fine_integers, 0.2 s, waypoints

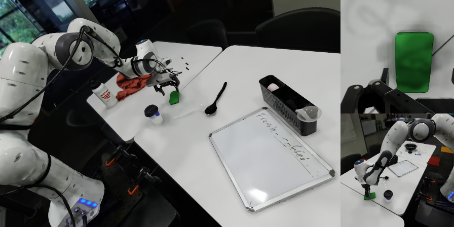R 643 237 49, 0 1 -100, -64 77 0, 89. Camera 215 -632 684, 29 73 -62, 66 -62 -42
64289,23715,4900,-10574,29501,126,8900

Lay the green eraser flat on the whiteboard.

64931,23941,4507,-10949,29444,49,8900
